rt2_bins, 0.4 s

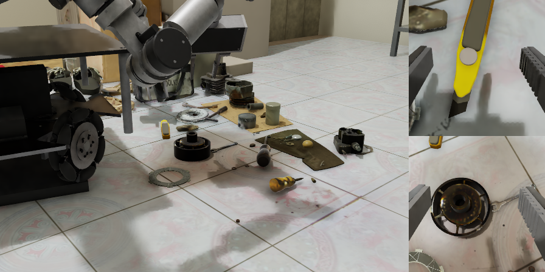R 380 -126 239, 16 57 -81, 97 -25 2, 51. L 366 187 105, -2 -57 -82, -99 10 -4, 51. Camera -79 -1089 484, 40 84 -36, 90 -43 0

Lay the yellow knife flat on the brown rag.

0 130 135 127 127 130 136 117 128 122 123 132 129 115 117
